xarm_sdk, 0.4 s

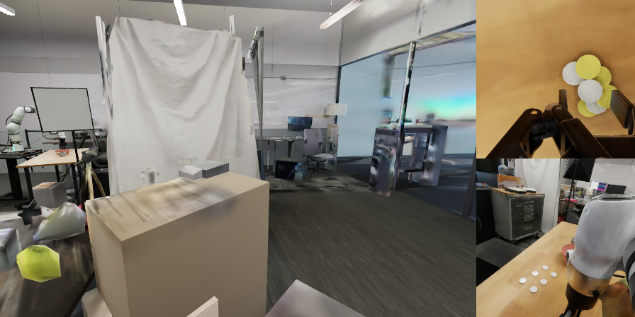R 480 220 41, -1 0 -100, -5 100 0, 46. Camera 2899 -3476 615, 7 98 -20, 100 -7 0
arm.set_servo_cartesian([480.2, 220.1, 40.7, 179.9, -0.6, -177.2])
arm.set_gripper_position(472)

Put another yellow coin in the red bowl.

arm.set_servo_cartesian([452.1, 218.3, 17.9, 180.2, -0.1, -179.3])
arm.set_gripper_position(471)
